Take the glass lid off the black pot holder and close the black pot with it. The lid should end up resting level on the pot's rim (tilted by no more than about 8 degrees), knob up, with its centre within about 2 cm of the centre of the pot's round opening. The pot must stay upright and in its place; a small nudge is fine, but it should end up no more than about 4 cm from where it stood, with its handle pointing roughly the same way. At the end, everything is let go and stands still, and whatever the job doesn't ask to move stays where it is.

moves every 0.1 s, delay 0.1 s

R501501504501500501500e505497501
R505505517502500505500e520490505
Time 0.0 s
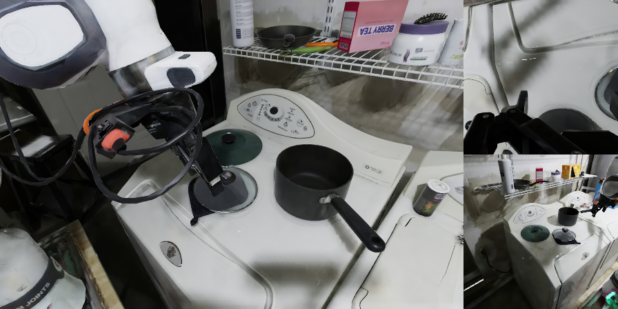C535 R486572329528596495445520581084e358487290

R510510535504500509500e541481512
R516517557505499514500e566473522
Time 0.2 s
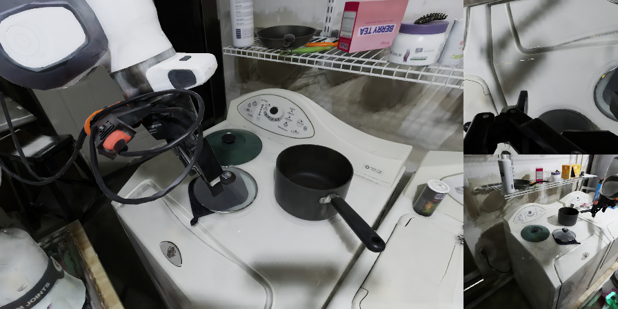C535 R485573331526596496445519581084e359486290

R521524575506499519500e588469535
R523533588505500522500e602472549
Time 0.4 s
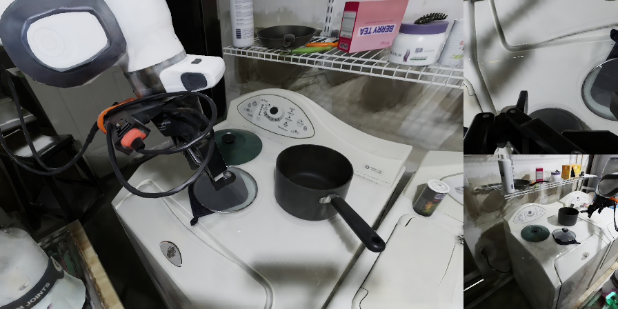C535 R486576341518598501442510581084e369483293

R522540593503500523500e606479560
R518544589501500522500e600489565
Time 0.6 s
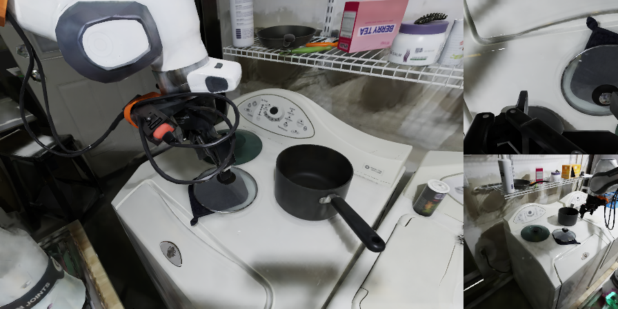C535 R487580351511599504441503581084e378480297

R513541577499501519500e584498562
R509530557498501514500e561503549
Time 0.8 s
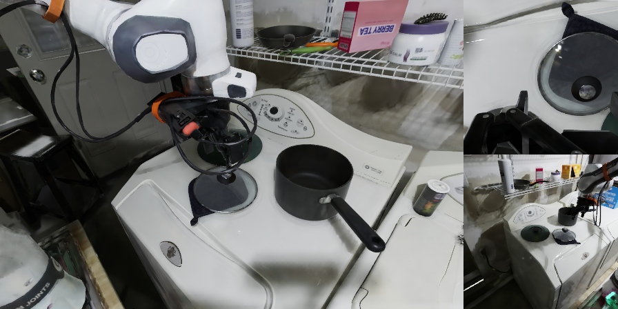C535 R489589367499600506441495581084e393478307

R507515534498501509500e537504531
R505502517499501506500
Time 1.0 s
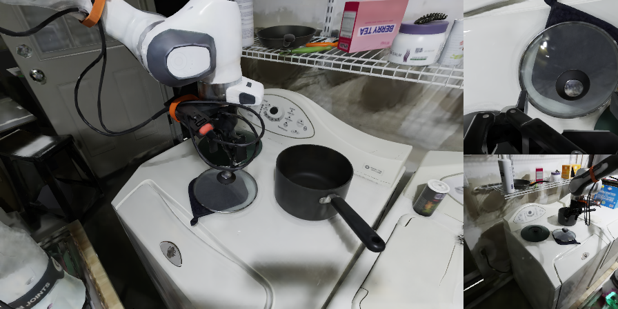C535 R490593372495600504441493580084e400478312

R503494507500502504500
R501491503500502503500
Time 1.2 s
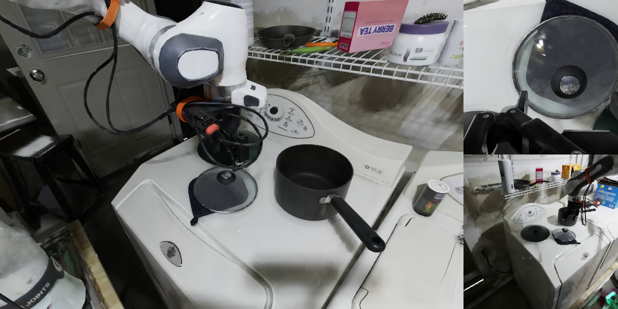C535 R491595375493600504441493580084e403478315

R500492502
R499493502
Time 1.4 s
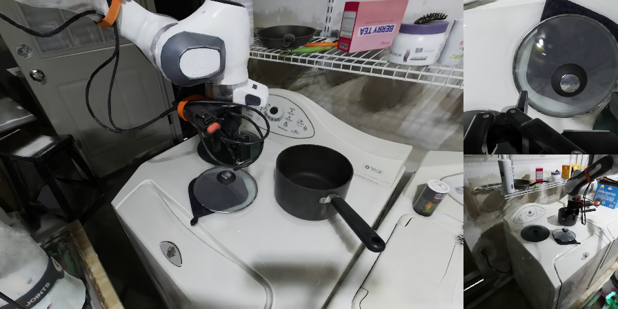C535 R491594375492600504441492581084e403478315

R499495502
R500497502
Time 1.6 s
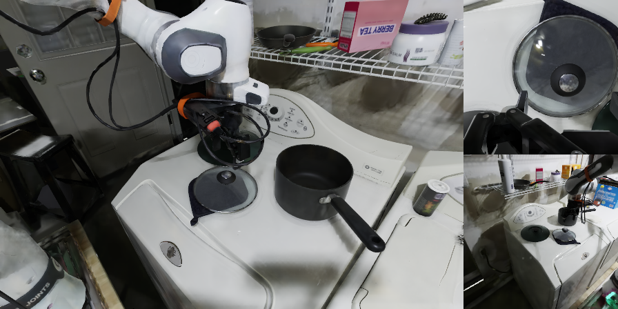C535 R491593375491600504442492581084e403478315

hold
hold
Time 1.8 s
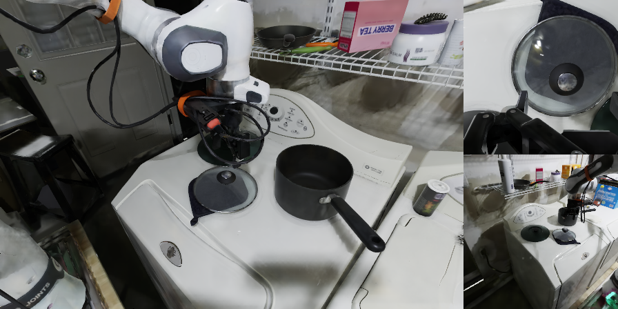C535 R491592375491599504442491581084e403478315

hold
hold
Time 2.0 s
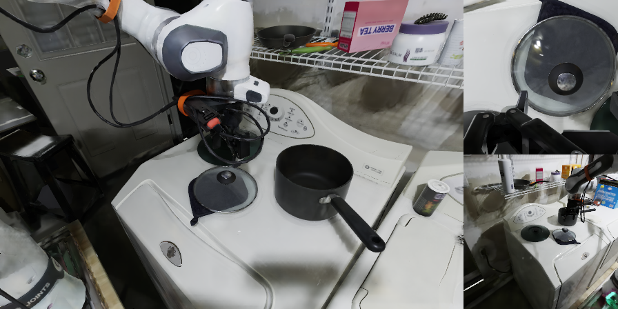C535 R491592375490599504442491581084e403478315

hold
hold
hold
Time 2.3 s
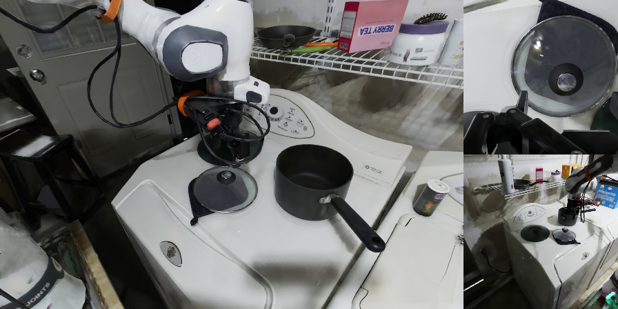C535 R491593375490599504443491581084e404478315

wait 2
R500510503
R499520506
R499533510
R500543513
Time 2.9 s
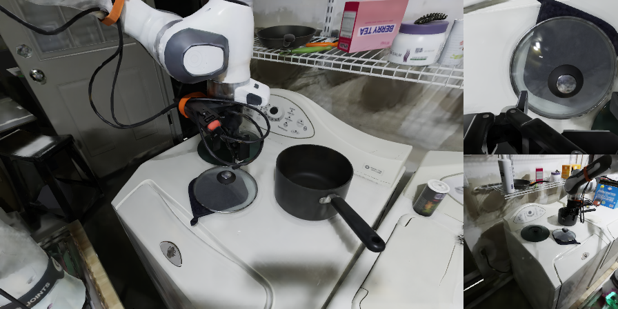C535 R490596376489599503443491581084e405479317

R499546512
R498546509
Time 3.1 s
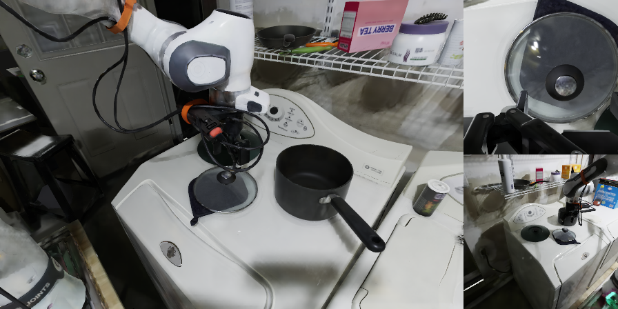C535 R490602378489599503443491582084e408480320

R498538506
R497531504
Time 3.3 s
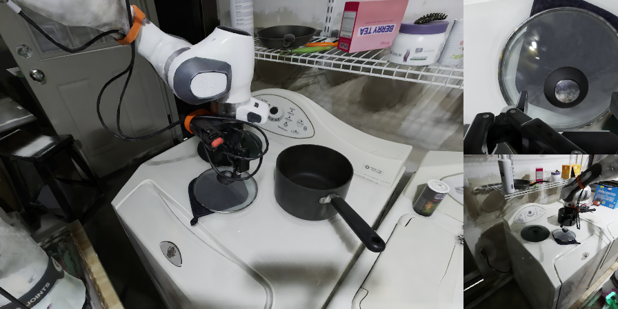C535 R490607379488599502443491582084e410481322

R497521502
R497515502
